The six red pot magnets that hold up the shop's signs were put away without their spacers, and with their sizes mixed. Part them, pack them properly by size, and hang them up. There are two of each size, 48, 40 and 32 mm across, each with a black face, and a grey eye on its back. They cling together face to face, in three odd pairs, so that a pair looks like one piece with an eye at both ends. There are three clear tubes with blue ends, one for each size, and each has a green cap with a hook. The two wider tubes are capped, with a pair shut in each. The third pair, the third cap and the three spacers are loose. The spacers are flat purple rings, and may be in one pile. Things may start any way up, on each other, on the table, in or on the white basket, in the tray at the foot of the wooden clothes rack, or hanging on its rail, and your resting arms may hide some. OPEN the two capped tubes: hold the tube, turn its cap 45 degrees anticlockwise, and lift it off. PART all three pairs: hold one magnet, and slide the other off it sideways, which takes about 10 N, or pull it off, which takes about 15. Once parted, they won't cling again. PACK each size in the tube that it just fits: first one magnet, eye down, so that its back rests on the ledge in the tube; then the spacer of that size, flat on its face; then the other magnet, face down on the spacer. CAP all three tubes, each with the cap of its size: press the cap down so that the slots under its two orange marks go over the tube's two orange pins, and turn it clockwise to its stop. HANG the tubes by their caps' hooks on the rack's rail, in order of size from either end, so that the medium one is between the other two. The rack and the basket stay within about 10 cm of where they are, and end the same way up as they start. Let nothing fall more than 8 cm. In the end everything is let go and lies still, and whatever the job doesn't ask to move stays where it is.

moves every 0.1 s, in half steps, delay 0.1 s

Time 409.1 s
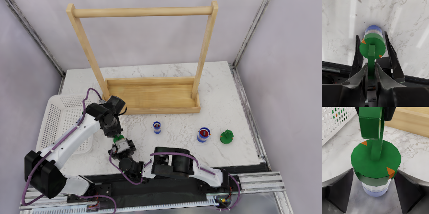C560 R444730333455509589589498545069 L446707333491597523596502528010

R514510473498500498500 L493464490496500504490
R523498455502490500500 L498430498498502502490
R533488444504480498500 L505400512506502496490
R547472449508464496500 L514404527517502491490
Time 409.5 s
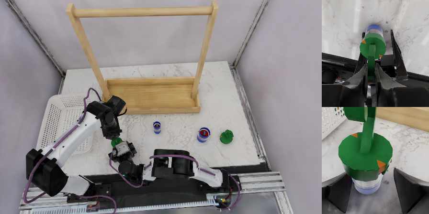C560 R446732326452510587587497549069 L445704329487598513596509528010

R554458463512454495500 L512422531523502489490
R551448477516440495500 L508450527521502491490
R543442484516430497500 L510458529523502491490
R540442494518426497500 L520458533523514487490
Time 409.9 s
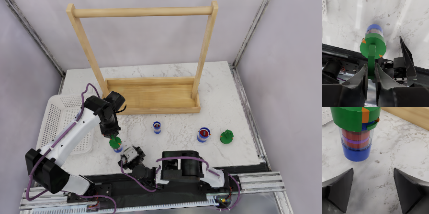C560 R456729320434513574573489567069 L444700328485598511595511528010

R540446498518428497500 L526458536523526483490
R537452490516428495500 L532458530521548479490
R535456480516426495500 L539460522519566475490
R536458474516426495500 L545460517518586471490
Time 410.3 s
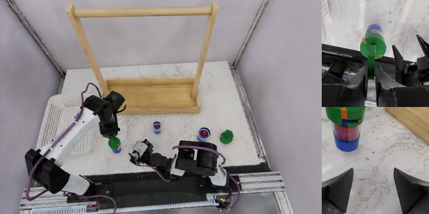C560 R465724323417513554552485584069 L444699327488599511598511514010

R540468474514428493500 L549458513520598467490
R546476473510430493500 L551458511522606465490
R550480469506432494500 L552460509522608465490
R558478471500436498500 L551462511526608465490
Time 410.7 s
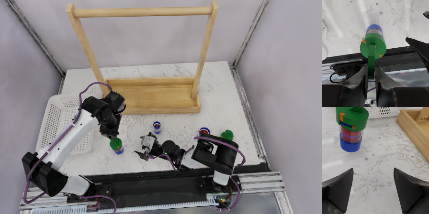C560 R472717325406512531529481594069 L448696325502599512596501472010

R562476470496438502500 L553464511528608464490
R568472472492442506500 L555464515532608462490
R572472472488442507500 L559460517536610460490
R576472472485444509500 L565458520541610458490
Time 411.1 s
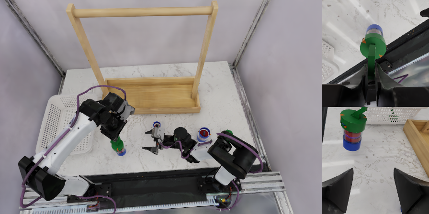C560 R481709327401508512510484598069 L450696323517598508573493432010

R578470475483444509500 L569456522543608456490
R569470478485450511500 L573452522547606455490
R561464486487456511500 L575450522549606455490
R543466490493466510500 L579446521553606453490
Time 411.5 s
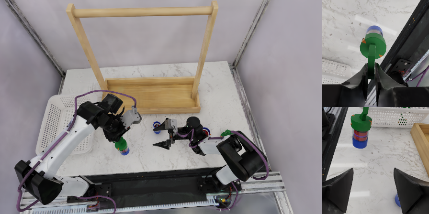C560 R492705329400503495495493600069 L454694322531595505534494406010

R532474498498474508500 L583440521555606449490
R518484495500482506500 L585436519559604447490
R512492493500486504500 L589430517561602446490
R506498494502490502500 L591426513565600444490
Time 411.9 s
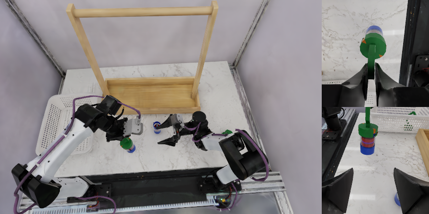C560 R495702329401500487487495599069 L459693322544590500490505401010

R506500498502492502500 L593420512566598442490
R506502500502494502500 L588420509563588444490
R506502502 L584418509559578445490
R504502504 L574424510551560451490
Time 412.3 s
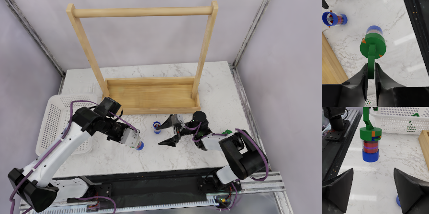C560 R495702328401499485485495599069 L465690321554584496456524414010

L566428510543546454490
L555434511534532460490
L549436513528522462490
L547438513526516463490
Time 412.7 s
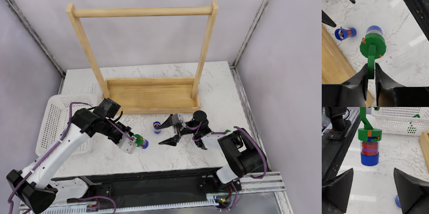C560 R496701328401499483483494598069 L468688321558581493445533423010

L545438513524514465490
L545438515522512465490
L543440515522512467490
L539452516518510473490
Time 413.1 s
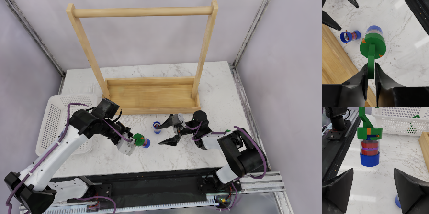C560 R496701328401499483483494598069 L469685320563578495445540426010

L531464516513506481490
L523476515509504486490
L515482513506500492490
L509486511504500494490
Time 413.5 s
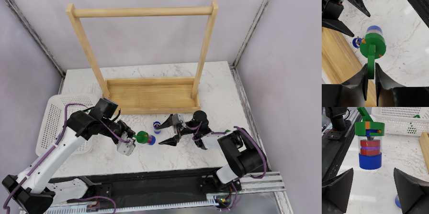C560 R496701328401499483483494598069 L473682321569572496446547430010

L504492508
L500498506
L498504502
L496504502
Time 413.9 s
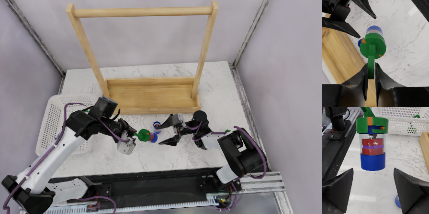C560 R496701328401499483483494598069 L474680322570571497447550431010

L496504502
L496504502
L498504502
L498506500
L498506500
L498506500
L498506500
R490498499500502500500 L498506500
R478494499500504502500 L498504500
R456492495500504504500 L498504500
R438490492502502508500
R431486488504500508500
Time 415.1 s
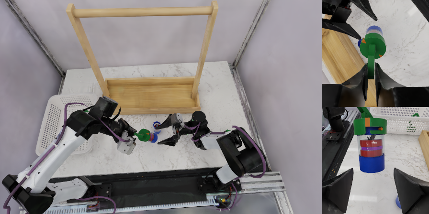C560 R492702328401499484484497599069 L474681322570571497447549431010

R436482490505500510500
R454478493507502510500
R466478496508500508500
R480482499508502506500
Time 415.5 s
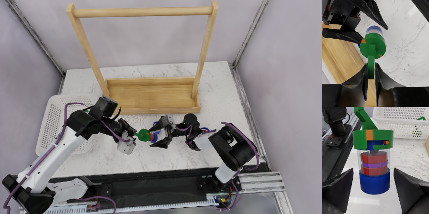C560 R485703326401497483483497599069 L474681322570571497447549431010

R486482499508500506500
R490484497508500506500
R490486495508500506500
R490486495506500504500
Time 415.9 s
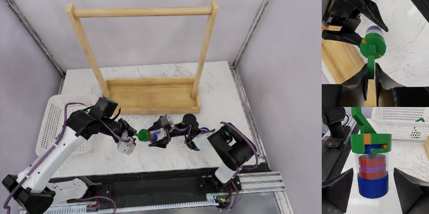C560 R484702326401497484484497599069 L474681322570571497447549431010

R490488495506500504500
R492488496506498504500
R496490500506500504500
R498492502
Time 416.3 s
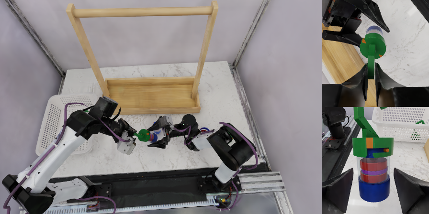C560 R483701326402495483484494598069 L474681322570571497447549431010

R500496500
hold
hold
R500502500498500500460
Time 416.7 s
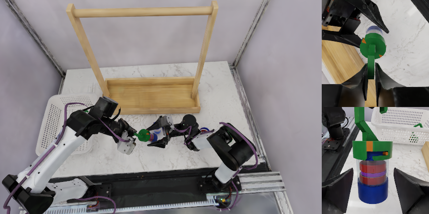C560 R483700326402495484484493598069 L474681322570571497447549431010

R500502500498500498460
R500502500498500498460
R500502500500500498460
R500502500498500498460
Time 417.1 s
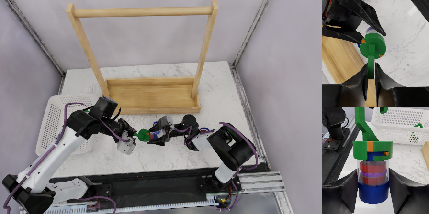C560 R483700326402495483484493598048 L474681322570571497447549431010

R500502500498500498460
hold
hold
hold
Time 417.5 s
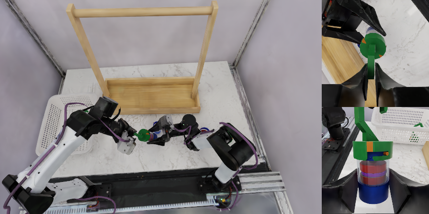C560 R483700326402495483484494598048 L474681322570572497447549431010

hold
hold
hold
L500500498500500500524
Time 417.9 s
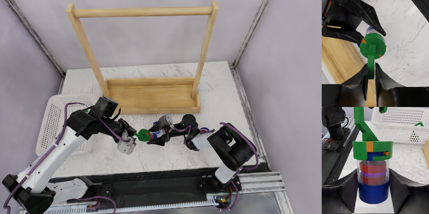C560 R483701326401495484484495599048 L474681322570572497447549431010

L500500498500500500524
L500500498500500500522
R500492500506500504490
R500488500508500506490
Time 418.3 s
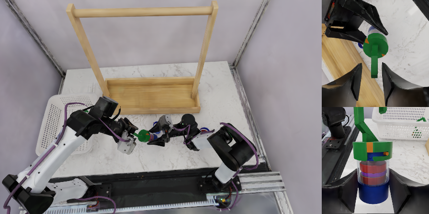C560 R483702326401497484484498599048 L474681323570571498447549431033

R500488500508500506490
R500488500508500506490
R500492500506500504490
hold
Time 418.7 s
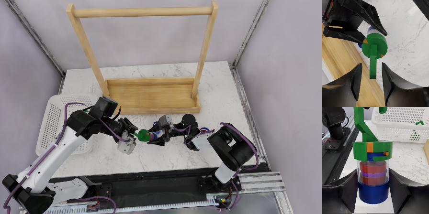C560 R483700326401495484484494599048 L474681323570571498447549431033

hold
R502504498
R502506498 L486494495498500502500
R502506498 L474488492496500504500
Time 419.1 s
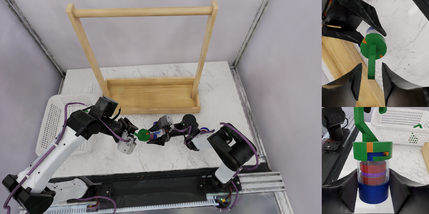C560 R483700326402495484484493598048 L474681323570571497447549431033

R502506498 L454476495494494504500
R502506498 L440462502492488502500
R500504498 L421464517488474501500
R500504500 L410474527484462503500
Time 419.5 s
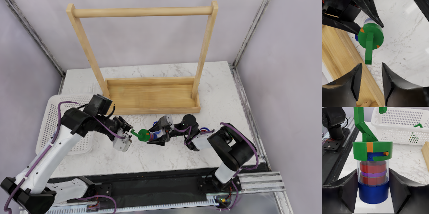C560 R483700326401495484484493598048 L466677325569573501452546425033

R501490512498504502490 L400500536478446505500
R505478522496508504490 L397518544474434506500
R507448545497516510490 L395534550470424506507
R508418565497524516490 L391546554465418510507
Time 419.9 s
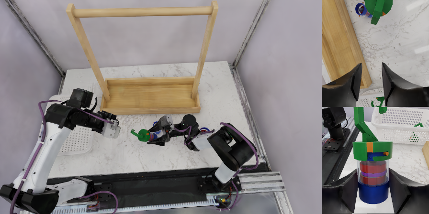C560 R483700326401495484484496599048 L450677333565574515477539411034

R511376593503534524490 L386558557463414512505
R509338613508542533490 L384562565463412512500
R511314621512546537490 L384568569461412512500
R515312621510546537490 L382570571461410512500
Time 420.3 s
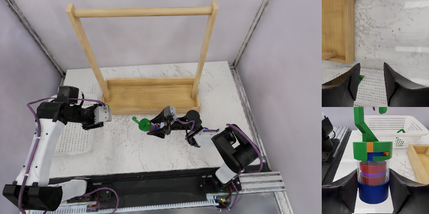C560 R484686339401486500501495600048 L434683341554580528516523404039

R519320621506546534490 L382570571463410512500
R521324621504548534490 L382564571465408514500
R523328622502548534490 L382558573469408514500
R527326620502550534490 L381552577471408516500
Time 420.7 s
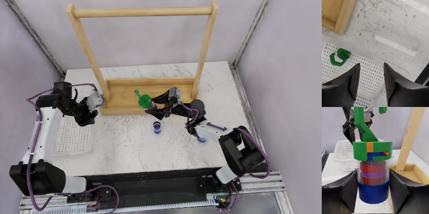C560 R485665355406472518521492598048 L417695350537588529554505416039

R531322620502550536490 L383550575473414516500
R533322622502550536490 L385552573475418517500
R535328620500550536490 L400550562479432515500
R533338624498550534490 L413546553483442513500
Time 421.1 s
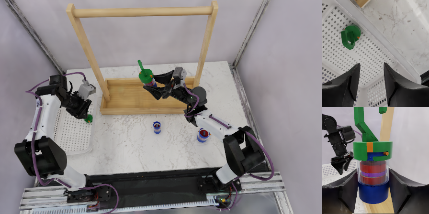C560 R487640369416456533541492591048 L402703360521594527581498442039

R529362612496544530490 L436532536489462509500
R526376602496540528490 L454522527494476508500
R524402576499530522490 L469512518498486508500
R521418553501522518490 L479506515500492508500
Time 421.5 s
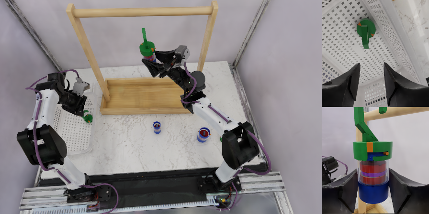C560 R488623384429447546556498583048 L396707364516595525589497454039

R520442531501516512490 L481504513500494506500
R517454517504512508490 L483504511500494506500
R515462511504508508490 L483504511500494506500
R516460507506508506490 L483504511500494506500
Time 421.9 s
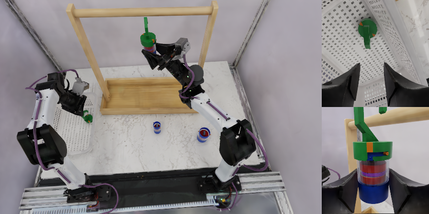C560 R488621387432446550559500581048 L396707364516596525589498455039

R516460507506508506490 L485504509500496506500
R516458505508506506490 L488504507
R514460501508506506490 L492502502
R512474501506504504490
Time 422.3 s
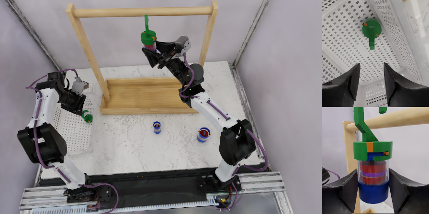C560 R489617387434444550560500580048 L394708365513596525590500456039

R508490502
R506498502
R504498500
hold
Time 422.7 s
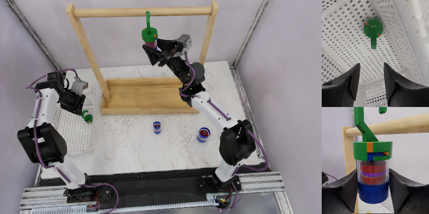C560 R490616388435444551561500579048 L394708365512596525590500456039

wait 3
R501496512
R500496526498500500490
R502490538
R500492542498500498490
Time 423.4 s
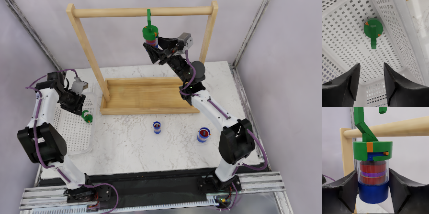C560 R491613391436442551563499578048 L394708365512596525590500456039

R496502530
R491510516494496496490
R488516503494494496490
R488514499494494496490
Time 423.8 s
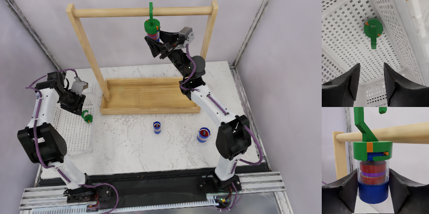C560 R492612395438441552564499577048 L394708365512596525590500456039

R488512499494494498490
R488512499494494498490
R488510499496494498490
R490508499496494498490
R492506500
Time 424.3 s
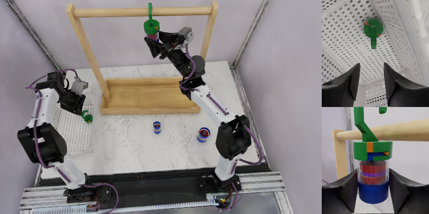C560 R491613395436443552563499578048 L394708365512596525590500456039

R496502498
hold
R500496496
R502496498
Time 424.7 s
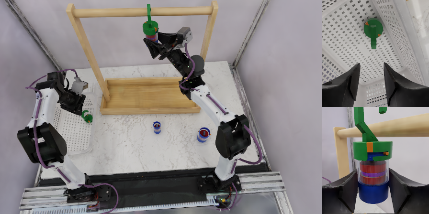C560 R491614395435444551562500578048 L394708365512596525590500456039

R502496498
R502496498
R502496498
R502496498
R502496498
R502496498
R502496502
R502496504
R501496510
R499500518
R498504526
R498510534496500498490
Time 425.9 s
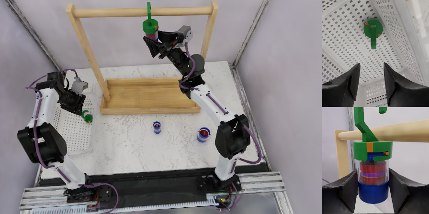C560 R490612396436442550562500579048 L394708365512596525590500456039

R500512536
R500510534
R500510528
R502510526
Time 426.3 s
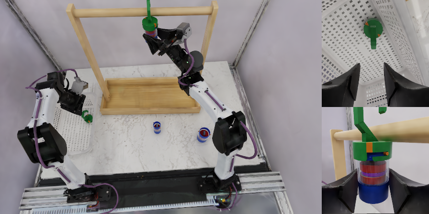C560 R490613400435443551562500579048 L394708365512596525590500456039

R505508520
R505508516
R503506512
R501506510
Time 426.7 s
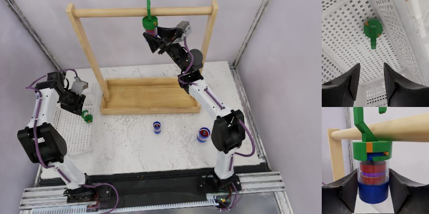C560 R490613401435443551562500579048 L394708365512596525590500456039

R501506510
R502506508
R502506508
R502506506
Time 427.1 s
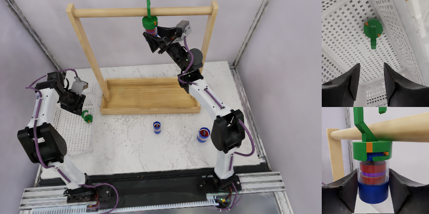C560 R490613402435444551562500579048 L394708365512596525590500456039

R500506504
R500506502
R498504502
R498504502
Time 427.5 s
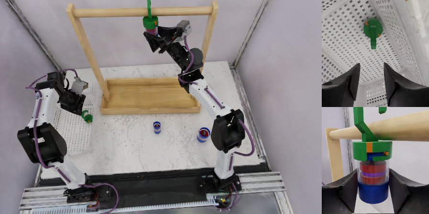C560 R490614402435444552562500578048 L394708365512596525590500456039

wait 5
R500500500
R500500504
R500504508
R499506512
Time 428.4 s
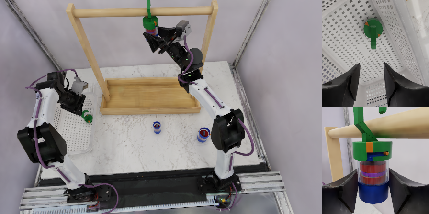C560 R490614403435444552562501579048 L394708365512596525590500456039

R501510512
R503508510
R504502504
R504496500
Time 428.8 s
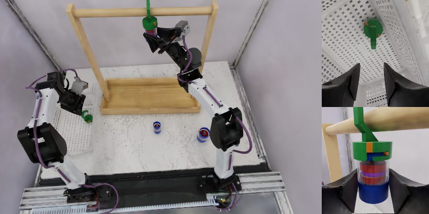C560 R490617405434446553562501579048 L394708365512596525590500456039

R502492496
R502492496
R502492496
R502492496
R502492496
R502492496
R502494498
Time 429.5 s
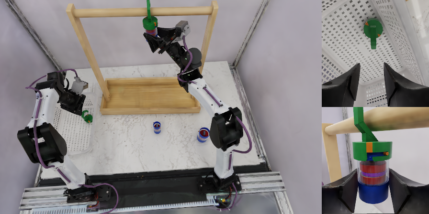C560 R490616405435445552562501579048 L394708365512596525590500456039

hold
hold
hold
hold
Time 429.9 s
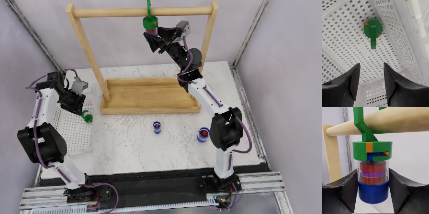C560 R490616405435444551562500579048 L394708365512596525590500456039

hold
R500504502
R502506502502500500490
R500516502
R500526504
R498534504
R498544506
R496548508492500498490
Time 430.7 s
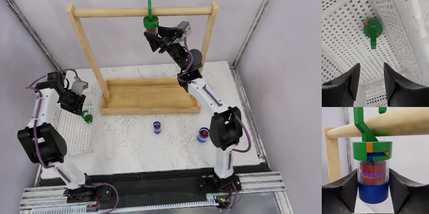C560 R491615404436441549562498579048 L394708365512596525590500456039

R495548510490500495490
R495544512490500495490
R495540510490500495490
R495540510490500495490
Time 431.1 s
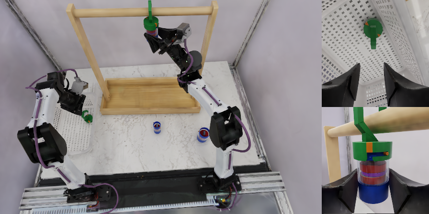C560 R491616404436441549562498579048 L394708365512596525590500456039

R495540510490500495490
R495534510492500498490
R495534512490500495490
R493534512488500495490
